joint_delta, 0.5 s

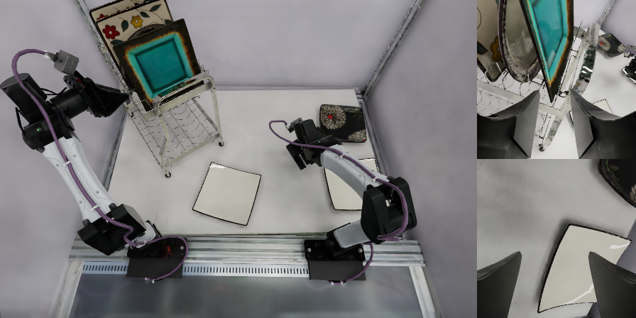R joints 23 84 57 -34 23 -13, 324 -252 121, 57 -19 -80, 36 -82 45, 79. L joints 38 77 95 -35 76 5, 317 346 452, 77 -63 -11, -60 -77 20, 38. Camera -171 15 969, 49 1 -87, 2 -100 -1

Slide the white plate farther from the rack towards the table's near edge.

R314618616414320470501 L500500500500500500499
